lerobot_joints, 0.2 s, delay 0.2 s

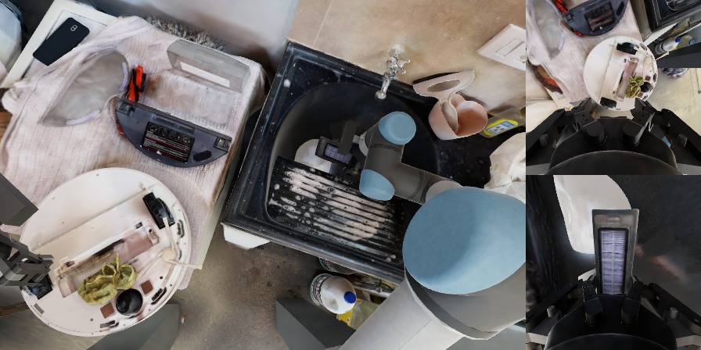R joints -200 -50 112 -154 -90 -89, 580 -369 32, 3 -1 -100, 94 -35 4, 57. L joints -204 -116 115 -89 -90 18, 333 305 435, -1 1 -100, -67 -74 0, 85. Camera 311 17 935, 23 -12 -97, -3 -99 12
{"right_j1.pos": -199.5, "right_j2.pos": -49.6, "right_j3.pos": 111.8, "right_j4.pos": -154.1, "right_j5.pos": -90.1, "right_j6.pos": -89.3, "right_grip.pos": 67, "left_j1.pos": -204.2, "left_j2.pos": -115.8, "left_j3.pos": 115.3, "left_j4.pos": -88.9, "left_j5.pos": -89.7, "left_j6.pos": 18.3, "left_grip.pos": 100}

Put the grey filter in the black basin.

{"right_j1.pos": -199.4, "right_j2.pos": -49.0, "right_j3.pos": 111.6, "right_j4.pos": -154.3, "right_j5.pos": -90.1, "right_j6.pos": -89.2, "right_grip.pos": 20, "left_j1.pos": -204.2, "left_j2.pos": -115.8, "left_j3.pos": 115.3, "left_j4.pos": -88.9, "left_j5.pos": -89.7, "left_j6.pos": 18.3, "left_grip.pos": 100}
